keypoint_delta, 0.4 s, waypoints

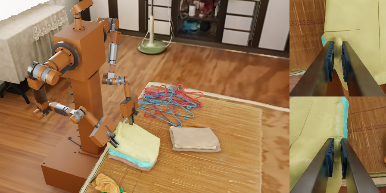R -167 1219 1288, 59 80 -9, -39 18 -90, 9. L -84 1219 1491, 10 97 -21, -42 -15 -90, 10. Camera 1350, 0 56 83, 100 0 0

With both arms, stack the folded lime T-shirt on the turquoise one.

R499501500499500497502499505 L501500500501500504498499495
